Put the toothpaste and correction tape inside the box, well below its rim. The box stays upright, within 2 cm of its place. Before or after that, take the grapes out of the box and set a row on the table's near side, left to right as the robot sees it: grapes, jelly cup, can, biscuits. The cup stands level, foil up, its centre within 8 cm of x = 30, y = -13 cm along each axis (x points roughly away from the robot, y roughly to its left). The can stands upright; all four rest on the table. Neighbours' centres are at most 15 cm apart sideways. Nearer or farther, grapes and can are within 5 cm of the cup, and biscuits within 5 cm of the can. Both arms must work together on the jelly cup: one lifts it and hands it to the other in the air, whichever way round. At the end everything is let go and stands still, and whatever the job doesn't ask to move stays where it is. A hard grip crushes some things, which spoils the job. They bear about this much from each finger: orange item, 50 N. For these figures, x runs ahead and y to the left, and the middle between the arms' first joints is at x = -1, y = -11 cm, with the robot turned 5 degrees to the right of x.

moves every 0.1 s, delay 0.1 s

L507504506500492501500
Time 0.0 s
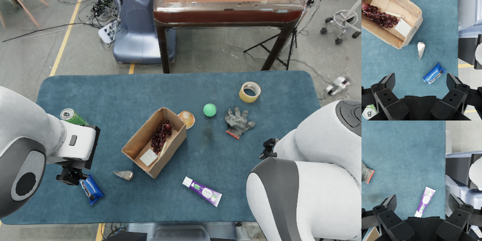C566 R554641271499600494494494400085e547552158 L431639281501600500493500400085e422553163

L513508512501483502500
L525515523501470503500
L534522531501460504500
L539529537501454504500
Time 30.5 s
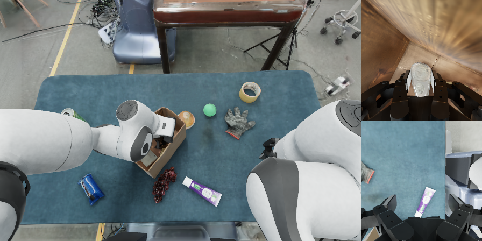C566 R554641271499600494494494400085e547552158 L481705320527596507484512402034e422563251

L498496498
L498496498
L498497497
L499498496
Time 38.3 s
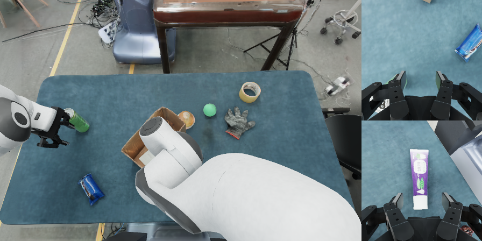C566 R504692274532590470451489414064e538553225 L393667311513599503482506402050e425546214

L500500502
R503511498 L500500502
R505524496 L500500502
R507536494 L500500502
R506546492500500500500 L500500502
R503548492 L500500502
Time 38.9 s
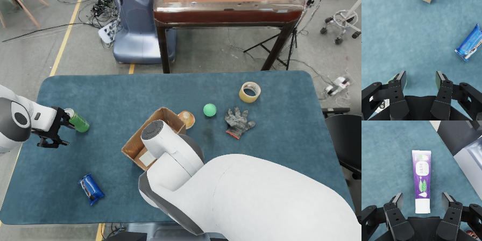C566 R507696273534590473451492413064e538554227 L393667311513599503482505402050e425546214

R500547492 L500500502
R497535495498501502500 L500500502
R496524498498501502500 L500500502
R496515500 L501500502
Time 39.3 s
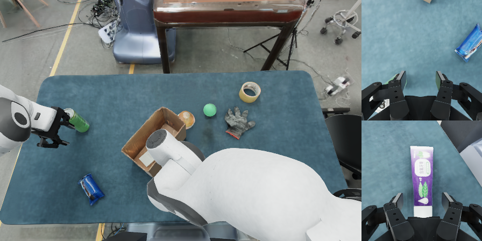C566 R508705271534590472451492413064e538556232 L392667311513599503482505402050e425546214

R495511502 L501500502
R495510502 L501500502
R495509502
R495509502
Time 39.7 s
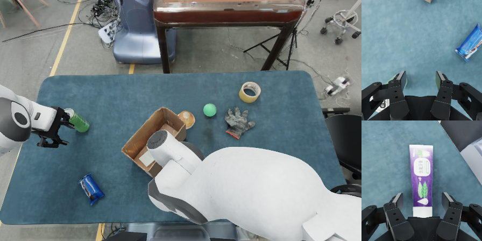C566 R508706271534590472451491413064e538557234 L393667311513599503482506402050e425546214

R496508501
R497506501499500501460
R498504501499500501460
R500501501500500500460
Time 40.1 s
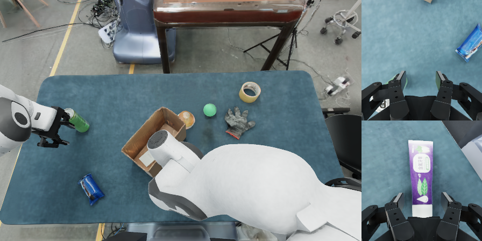C566 R507708271533590471451490413046e538558235 L393667311513599504482506402050e425546214

R501499501500500500460
R501498500500500500468
R501498500500500500469
R501498500500500500469
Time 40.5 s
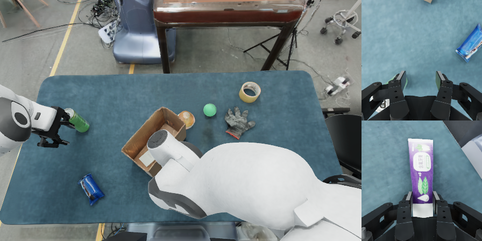C566 R507709271533590471451490413031e538559236 L393667311513599504482506402050e425546214

R501498500500500500469
R501498500
R501498500
R501498500
R501498500
R501498500
R501498500
R501498500
R501498500
R501498500
R501498500
R501498500
R501498500
R501485500501499501490
R501471500
R500448501505495504490
R500426501508491506490
R500409501512487507490
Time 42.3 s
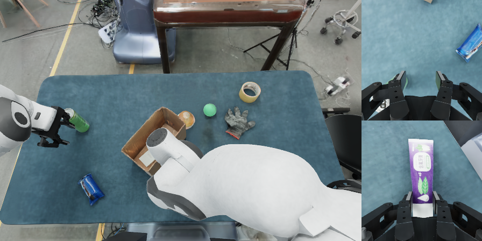C566 R505705273530591473453490413031e538556231 L393667311513599504482506402050e425546214

R502401499514485506490
R499402501516484505490
R494408504517483505490
R483419511517483505490
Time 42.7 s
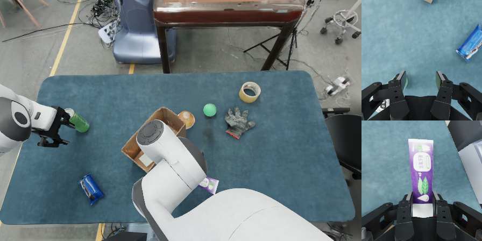C566 R499676279524597492468500405031e538547205 L393667311513599504482506402050e425546214

R474429516516483505490
R464441523515484505490
R455450531514484505490
R449459539514484504490
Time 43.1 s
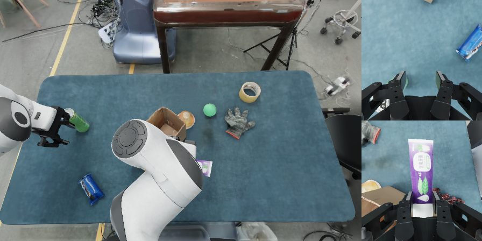C566 R489656287518597513483516403031e538545190 L393667311513599504482506402050e425546214

R446466544514483503490
R444478546514483502490
R443489548514483502490
R451506542513485502490
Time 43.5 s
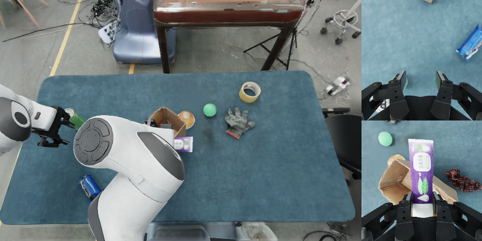C566 R475646298513594530498531405031e538546193 L393667311513599504482506402050e425546214

R458519535513486502490
R473526523509490501490
R483527512507492501490
R491517505504496500490
